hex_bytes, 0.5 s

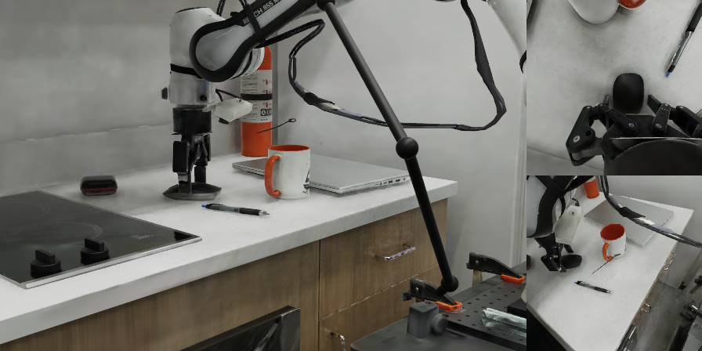R -138 300 1364, 0 100 -1, -24 -1 -97, 83. Camera 316, 0 20 98, 100 0 0

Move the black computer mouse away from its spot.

7FC7FC804800800800000
